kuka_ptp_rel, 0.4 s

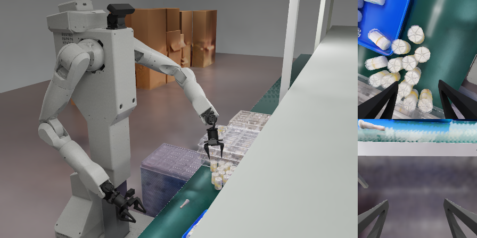R joints 31 -5 0 82 -5 16 -2, 349 -262 -49, 92 -3 -39, -3 -100 1, 89. L joints 48 46 -78 -89 21 43 30, 590 153 140, 24 -24 -94, -93 -32 -16, 63. Torso joints -179. Base. Camera 1112 -1405 955, -40 85 -34, 90 43 0

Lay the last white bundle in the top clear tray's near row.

R: GRIP(89.3)
L: PTP_REL {A1 8.99, A2 -8.53, A3 -8.69, A4 9.03, A5 -5.40, A6 0.43, A7 10.81}
L: GRIP(64.1)
